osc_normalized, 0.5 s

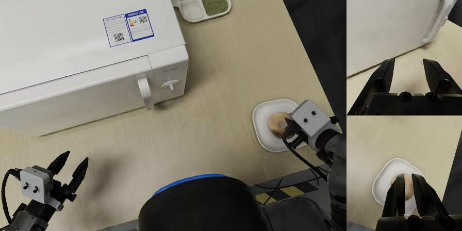R 174 -284 128, 66 11 -75, 45 -85 27, 11. L 205 215 157, 74 -55 -38, -54 -83 14, 43. Camera 109 22 708, 24 -6 -97, -26 -97 0

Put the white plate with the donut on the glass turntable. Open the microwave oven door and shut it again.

[-0.018, -0.014, -0.133, -0.249, 0.083, 0.117, 0.72, 0.087, -0.149, -0.026, 0.018, 0.042, -0.094, -0.03]
